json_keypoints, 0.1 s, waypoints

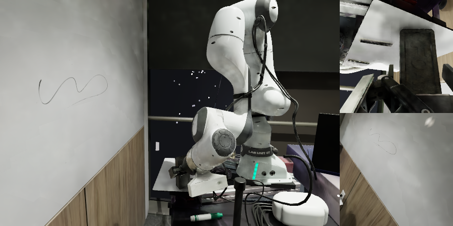R 306 138 116, 35 -68 -65, 87 49 -4, 71. Camera 261 904 526, 12 -97 -21, -99 -12 0
{"arm": {"points": [264.5, 219.8, 193.9, 266.2, 116.0, 118.4, 345.9, 160.4, 114.3]}}

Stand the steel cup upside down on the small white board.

{"arm": {"points": [253.5, 244.6, 232.3, 248.1, 136.8, 157.1, 342.5, 189.3, 152.7]}}
